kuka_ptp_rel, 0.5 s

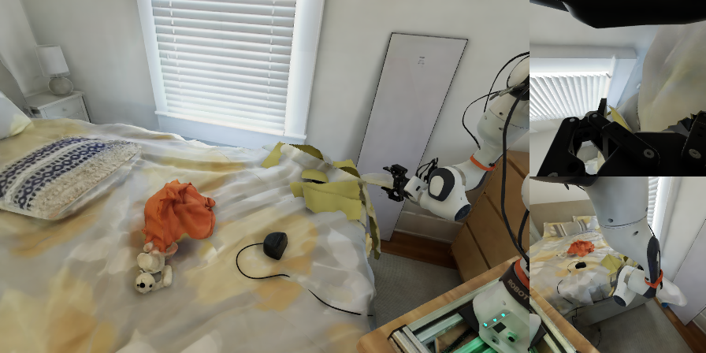R joints -47 58 13 -114 141 116 84, 625 -250 56, 98 -2 -21, -21 -2 -98, 88. Camera -68 646 712, 75 -35 -56, -40 -91 4

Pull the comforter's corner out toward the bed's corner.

PTP_REL {A1 -0.23, A2 0.16, A3 0.27, A4 0.03, A5 0.02, A6 0.12, A7 -0.14}
GRIP(88.2)
